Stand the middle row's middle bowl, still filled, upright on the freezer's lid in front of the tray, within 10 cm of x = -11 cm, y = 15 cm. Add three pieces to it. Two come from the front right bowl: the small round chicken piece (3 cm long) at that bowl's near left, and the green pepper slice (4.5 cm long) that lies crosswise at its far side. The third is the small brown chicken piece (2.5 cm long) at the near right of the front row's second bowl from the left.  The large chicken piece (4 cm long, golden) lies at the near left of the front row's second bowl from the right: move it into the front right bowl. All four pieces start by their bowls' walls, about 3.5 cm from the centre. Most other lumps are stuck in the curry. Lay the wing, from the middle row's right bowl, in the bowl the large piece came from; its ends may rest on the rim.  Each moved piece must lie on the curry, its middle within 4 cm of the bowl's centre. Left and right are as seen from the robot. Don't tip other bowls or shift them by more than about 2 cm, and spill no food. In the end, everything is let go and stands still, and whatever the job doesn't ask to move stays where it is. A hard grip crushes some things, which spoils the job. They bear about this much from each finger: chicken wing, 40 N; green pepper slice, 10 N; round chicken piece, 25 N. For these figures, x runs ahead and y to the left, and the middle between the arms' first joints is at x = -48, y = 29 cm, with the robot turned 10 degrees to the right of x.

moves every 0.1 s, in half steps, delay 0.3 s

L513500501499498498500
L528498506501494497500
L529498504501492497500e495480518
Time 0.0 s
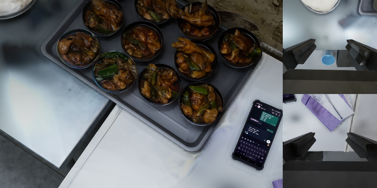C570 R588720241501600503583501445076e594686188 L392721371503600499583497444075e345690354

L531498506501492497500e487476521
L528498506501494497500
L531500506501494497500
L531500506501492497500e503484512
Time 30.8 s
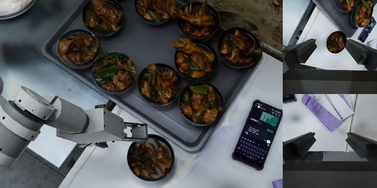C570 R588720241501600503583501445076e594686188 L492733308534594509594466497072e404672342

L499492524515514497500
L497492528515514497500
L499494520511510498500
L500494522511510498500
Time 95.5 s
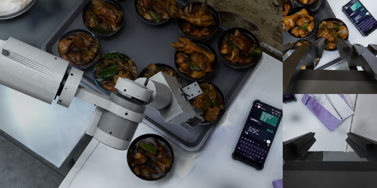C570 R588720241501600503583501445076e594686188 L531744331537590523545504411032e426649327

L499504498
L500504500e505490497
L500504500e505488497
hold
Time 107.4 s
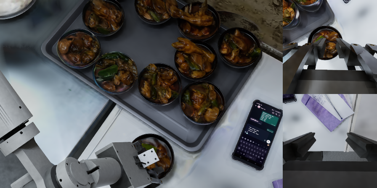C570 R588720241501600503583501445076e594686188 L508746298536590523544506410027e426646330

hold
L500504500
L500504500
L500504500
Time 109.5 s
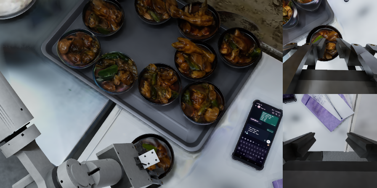C570 R588720241501600503583501445076e594686188 L508747298537590523543506410032e426647329

hold
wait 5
L497470499
L496442501
L494424509500500500540
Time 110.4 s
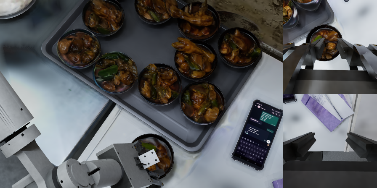C570 R588720241501600503583501445076e594686188 L508747298537590523543506410033e426646330

L494414516500500500540
L499444524502492499530
L500478529503484501511e501498497
L499490527503482501500e503506493
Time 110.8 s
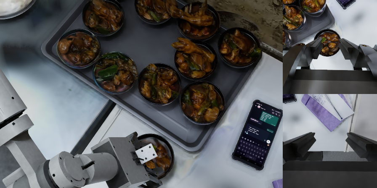C570 R588720241501600503583501445076e594686188 L506733299536590523544505410063e426640332

L500494514502488499500
L499498517501486502500
L498498526501480502500
L499496527502476499500
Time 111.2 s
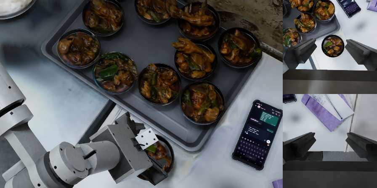C570 R588720241501600503583501445076e594686188 L506729304534590529553507415073e426638332

L500496514502486499500
L500498514503490501500
L499498524501486502500
L499496527501484502500
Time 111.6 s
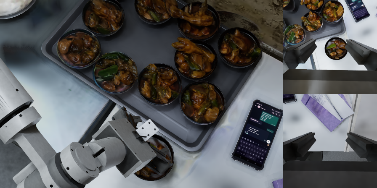C570 R588720241501600503583501445076e594686188 L506729309529589534565508424073e427638330

L499496527502484499500
L499498520502488499500
L499498520501488502500
L499498524501484502500
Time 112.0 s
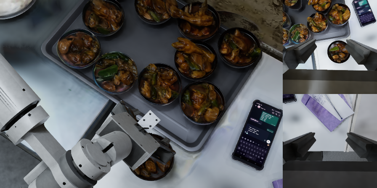C570 R588720241501600503583501445076e594686188 L506728314525589538573509432073e428637328

L499496527502484499500
L499496527502484499500
L497498521501488502500
L499498520501488502500
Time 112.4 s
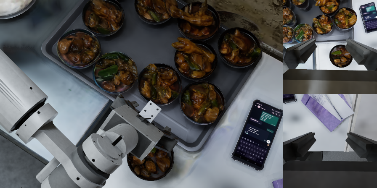C570 R588720241501600503583501445076e594686188 L506727320520589541580510440073e429637327

L499498524502484499500
L499496527502484499500
L499498527501484502500
L499498520501488502500
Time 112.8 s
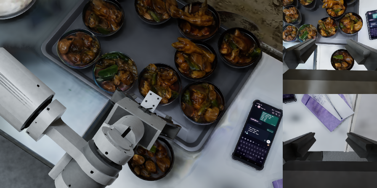C570 R588720241501600503583501445076e594686188 L506727325515588544586510450073e430637325

L498498518503482501500
L498498526503472501500
L499498520502478499500
L499504517502486499500
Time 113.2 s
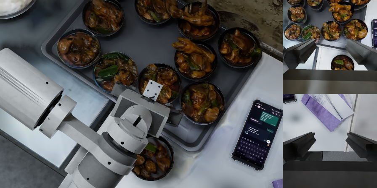C570 R588720241501600503583501445076e594686188 L505726330509588547592512462073e431637321

L499510520501488502500e508500476
L499512524501486502500e508500476
L500508522502488499500
L498512516
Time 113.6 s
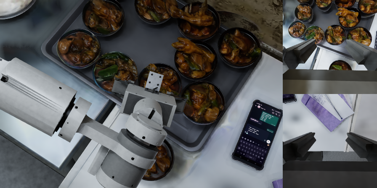C570 R588720241501600503583501445076e594686188 L505727335501587549596512475073e433638315

L499514517
L501514516
L499514513
L499512510
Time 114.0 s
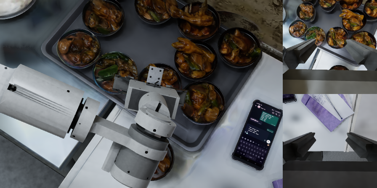C570 R588720241501600503583501445076e594686188 L505729339499587550597512480073e434639312

L501510512
L499510510
L499510510
L499508510
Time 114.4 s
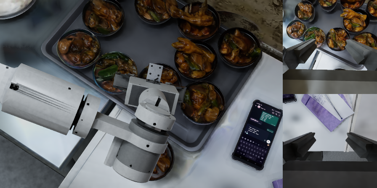C570 R588720241501600503583501445076e594686188 L505732341499587549597512480073e434641313

L500506507
L501506504e502492499
L499508503e502492499
L499508503
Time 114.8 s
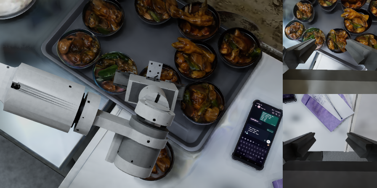C570 R588720241501600503583501445076e594686188 L505733343499587549597512480073e434642313

L501506502
L501506502
L499504503
L500504500
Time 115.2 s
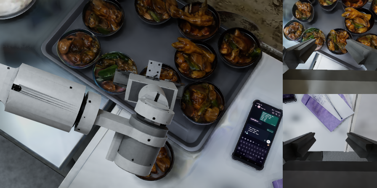C570 R588720241501600503583501445076e594686188 L505735344499587550597512481073e434641312

L500506500
L500506500
L501504502
L499504503
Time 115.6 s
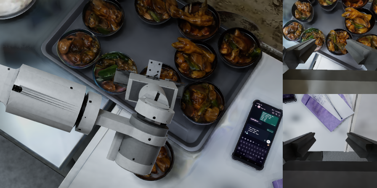C570 R588720241501600503583501445076e594686188 L505736344499587550597512481073e434642312

L499504503
L501506502
L500506500
L500504500e502492499
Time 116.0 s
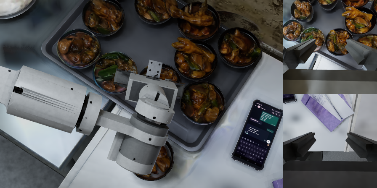C570 R588720241501600503583501445076e594686188 L505737345499587549597512480073e434643312

L501502502e502492499
hold
hold
hold
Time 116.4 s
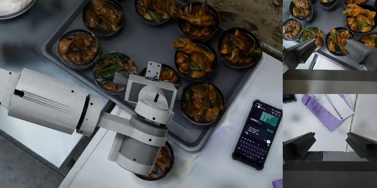C570 R588720241501600503583501445076e594686188 L504739345499587549597512480073e434643311

hold
L500504500500500500460
L500508500500500500460
L499508498500500500469
L499504498500500500488
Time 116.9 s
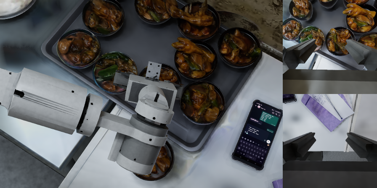C570 R588720241501600503583501445076e594686188 L505738345499587549597512481063e434643311

L500504500
L500504500
L500504500
L500506500
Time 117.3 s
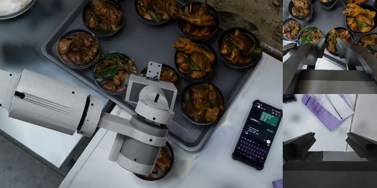C570 R588720241501600503583501445076e594686188 L505739345499587549597512480029e434643310

L499504498
L499504498
L501504502
L500504500
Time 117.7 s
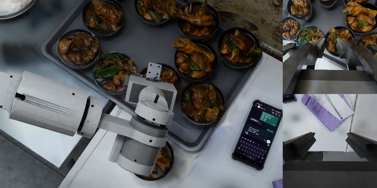C570 R588720241501600503583501445076e594686188 L505740345499587549597512481029e434644310

L499504498
L500506500
L500506500
L500504500e502494496
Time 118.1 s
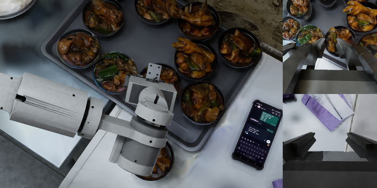C570 R588720241501600503583501445076e594686188 L505741345499587549597512481029e434645309

Le502492496
hold
hold
hold
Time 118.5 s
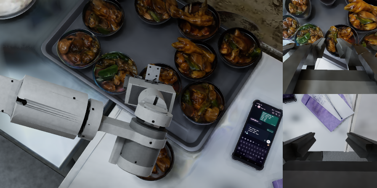C570 R588720241501600503583501445076e594686188 L504743345499587549597512481029e434645309

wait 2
L499502498
L501504497
hold
L499504498
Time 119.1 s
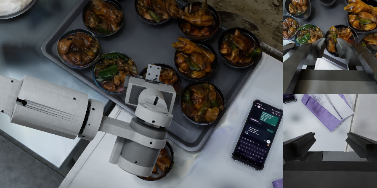C570 R588720241501600503583501445076e594686188 L504743345499587550597512480029e434645309

L499504498
L501504497
L501504497
L501506497
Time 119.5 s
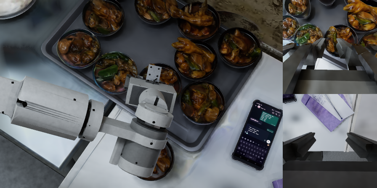C570 R588720241501600503583501445076e594686188 L505743345499587550597512481029e434645308

hold
L499504498
L499504498
hold
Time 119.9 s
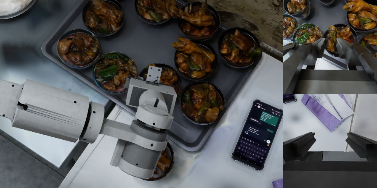C570 R588720241501600503583501445076e594686188 L505743345499587550597512481029e434646307

L500504500
L500506500
L499504498
L500504500
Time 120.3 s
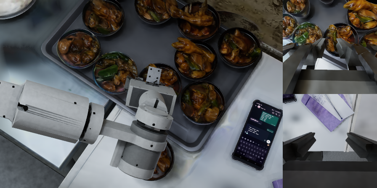C570 R588720241501600503583501445076e594686188 L505744344499587550597512481029e434646307

L500506500
L500504500
L499504498
L499504498e502494496
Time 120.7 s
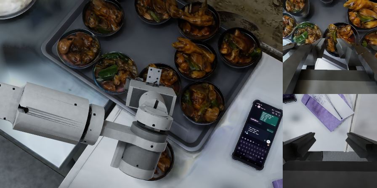C570 R588720241501600503583501445076e594686188 L505745345499587550597512481029e434647306

L500504500
L500504500
L500500500
hold
